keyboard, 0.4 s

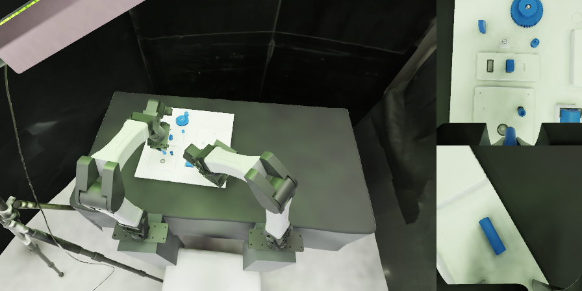R -7 912 391, 27 89 36, 80 0 -60, 60. L -219 841 487, 4 93 36, 100 -1 -9, 13. Camera 932, 1 86 52, 100 -1 0

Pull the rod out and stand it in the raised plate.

R> d1 w1 x1 L> d48 r6 w26 k2 j1 x13
